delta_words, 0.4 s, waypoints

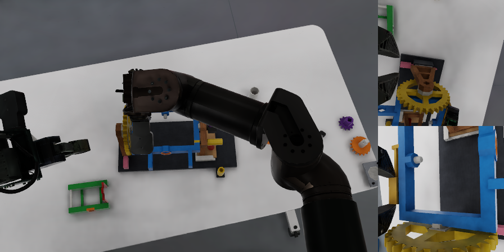R -109 940 446, -2 92 39, -100 0 -3, 40. L -258 875 286, 30 88 37, 91 -38 16, 25. Camera 1099, 0 93 37, 100 0 0

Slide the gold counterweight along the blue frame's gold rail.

R right 11 tipaway 0 close 13 L tipaway 0 open 1
